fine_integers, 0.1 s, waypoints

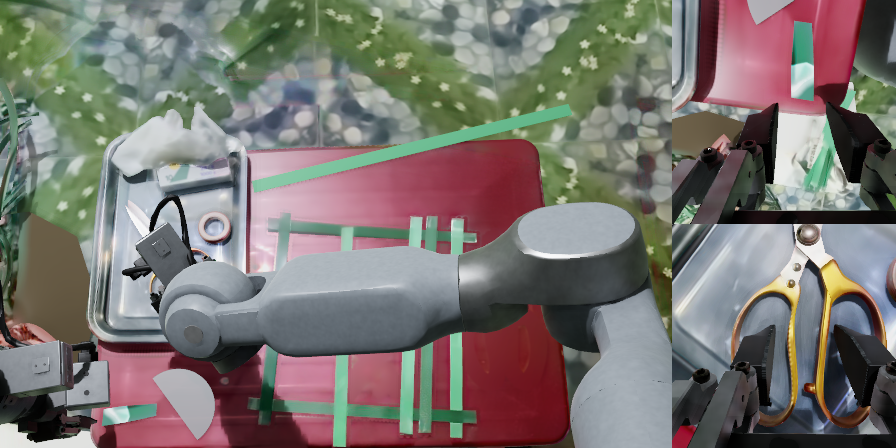R 398 181 18, 37 27 -89, 59 -81 0, 40. L 227 272 71, 2 -18 -98, -99 -13 0, 34. Camera 96 -20 1033, 35 -1 -94, -2 -100 0
39835,18092,1823,-27750,-9072,-6728,3985,22722,27231,7092,22697,-19862,2003,3391

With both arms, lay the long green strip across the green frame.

41123,17488,4992,-27658,-9560,-6409,4068,24013,26188,7049,22589,-19937,2101,3448
